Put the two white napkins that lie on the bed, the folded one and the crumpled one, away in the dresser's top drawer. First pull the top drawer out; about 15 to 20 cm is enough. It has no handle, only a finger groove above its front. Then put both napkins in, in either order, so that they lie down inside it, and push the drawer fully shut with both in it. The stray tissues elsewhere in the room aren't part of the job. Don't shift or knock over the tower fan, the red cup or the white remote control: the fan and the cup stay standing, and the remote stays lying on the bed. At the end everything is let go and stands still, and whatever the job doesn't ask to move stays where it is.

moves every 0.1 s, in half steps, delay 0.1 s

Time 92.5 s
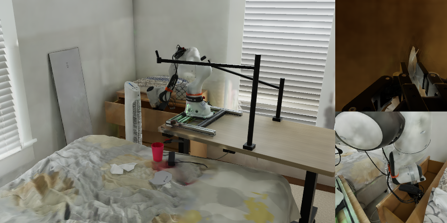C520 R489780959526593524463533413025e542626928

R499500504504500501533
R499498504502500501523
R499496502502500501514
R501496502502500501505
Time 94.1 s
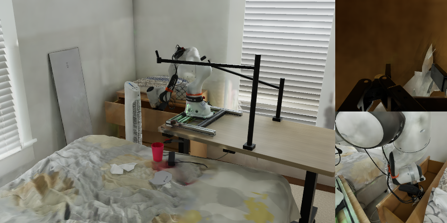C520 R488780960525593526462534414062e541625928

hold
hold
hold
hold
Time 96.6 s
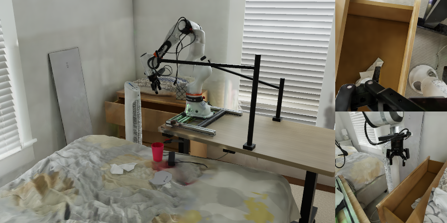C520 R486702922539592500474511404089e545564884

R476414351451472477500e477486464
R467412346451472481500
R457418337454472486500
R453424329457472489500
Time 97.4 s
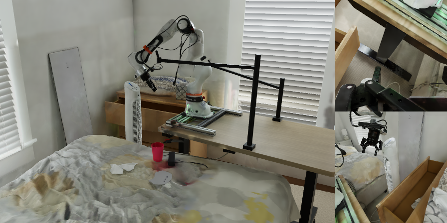C520 R481686872558579483496482402089e538561874

R452478312476486512500e483500489
R449488307478490516500e479500485
R445500306484492520500
R447508309489494524500
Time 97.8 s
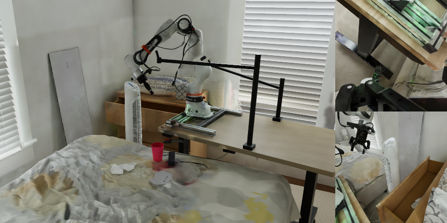C520 R476686846557580481504475403089e534561871

R446516311492496527500
R445520313495498530500
R445522314497498530500
R444524316499498531500
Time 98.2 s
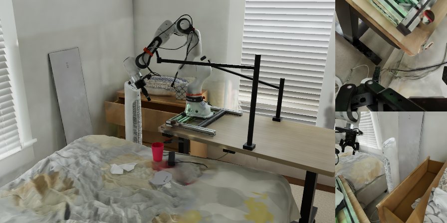C520 R471691818547586482508475404089e529561865

R442526316499498531500
R444524312500498529500
R444524310498496529500
R443524306498496527500
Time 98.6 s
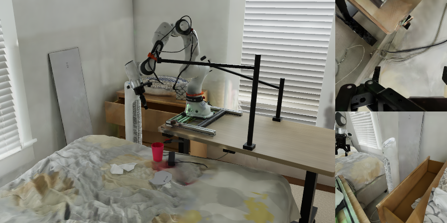C520 R465698793532594487513482402089e522562855

R444528302495498524500
R446534302496498522500
R447540300496498520500
R447546300497498518500
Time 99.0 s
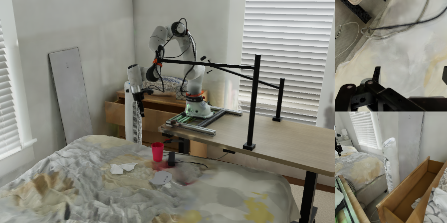C520 R459702767515598490517488402089e511567846

R447550300499498518500
R446554302501498519500e422594377
R444556304501500519500e436600366
R444560304502500521500
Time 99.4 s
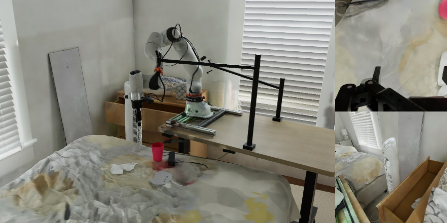C520 R454707740503600492519491402089e501577831

R444562304504500522500
R443566306506500523500
R442572311510500522500
R439576313512500522500
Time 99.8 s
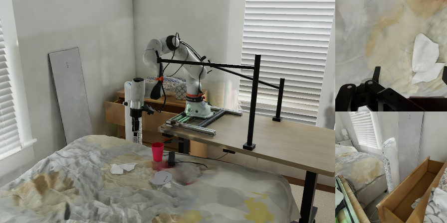C520 R449712713489599492520494402089e498589812

R450566366510500516500
R460556419507502506500
R465544469506502502500
R466532496505502497500
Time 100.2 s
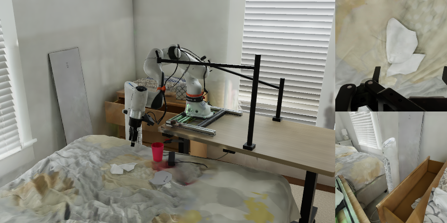C520 R446717692480598494521498402089e499603797

R473526507505502497500
R483524507505500497500
R491520503
R496514501
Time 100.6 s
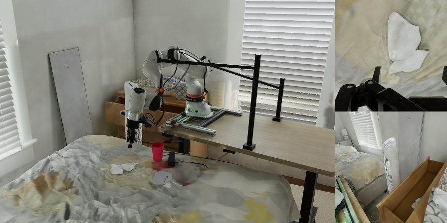C520 R443720693479598496520500402089e498606795

R499506498
R502500499
R502496499
R504496501
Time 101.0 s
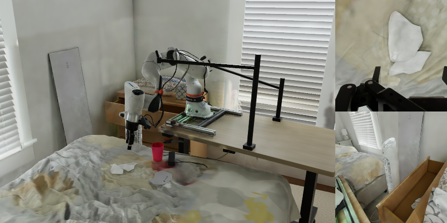C520 R442722693480598496520500402089e498608795

R504496501
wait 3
R501500504
R501500504
R501500504
R496530499
R493558496
R492564493502502501500
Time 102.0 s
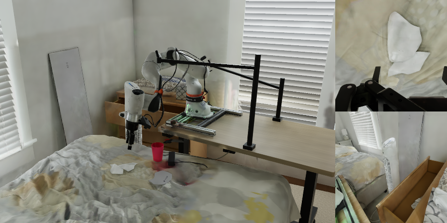C520 R442722693481598496521500402089e497609795

R484580485
R476588474
R478574470
R477582466495502503500
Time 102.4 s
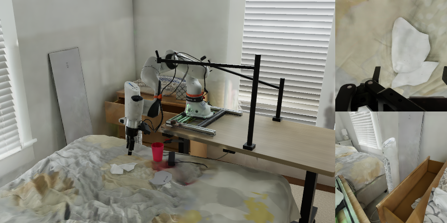C520 R442733694482598499520502402089e496616793

R475584463494502505500
R475572465494500505500
R474570467494500505500
R476562468494500507500
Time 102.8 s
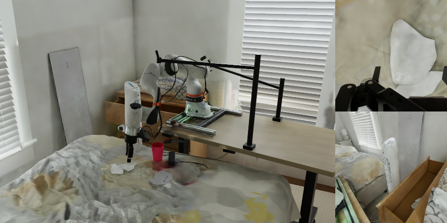C520 R441743693483599499519502402089e496626791

R478552470496500507500
R479546473496500507500
R481540473496498507500
R482534476496498505500
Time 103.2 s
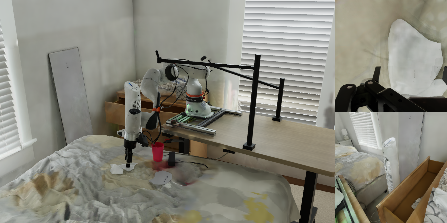C520 R439751692483599499519502402089e497633789

R484526478496498505500
R485524481496500505500
R487522481496500505500
R489524482
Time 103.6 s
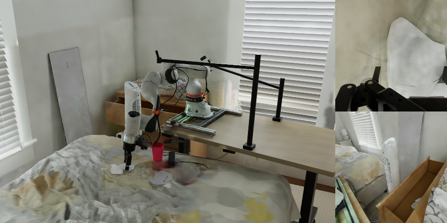C520 R438754691483598498519501402089e497638788

R491524483
R491522483
R493518483
R494514486
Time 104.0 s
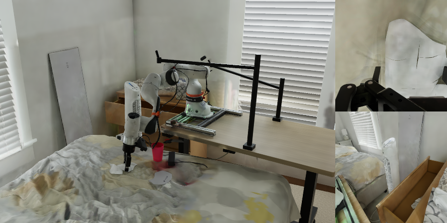C520 R437756690482598498519501402089e498641788

R495514488
R497514491
R497512491
R498514491
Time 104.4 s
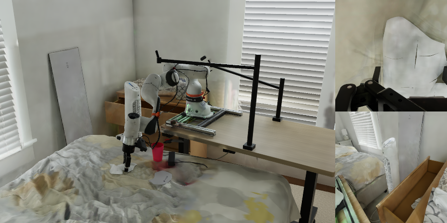C520 R436756689481598497519501402089e498642787

R500514494
R501514496
R502514499
R504514499
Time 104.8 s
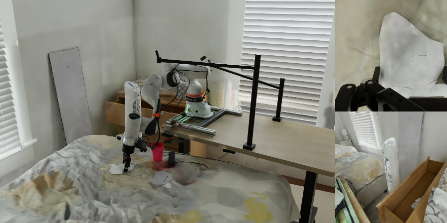C520 R436756689480598497519501402089e499643787

R504512501
R504512501
R504512501
R504512501
R504512501
R504512501
R504512501
R504512501
R504512501
R504512501
R504512501
R504512501
R506500502
R506488502
R508484502499500498487
R508482502499500498487
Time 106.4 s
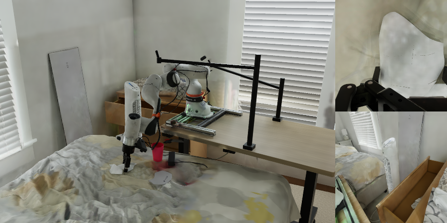C520 R436756688480598497519501402088e499643787

R509482505501500498475
R510486509501500496486
R512486510501500496470
R514490510501500496481
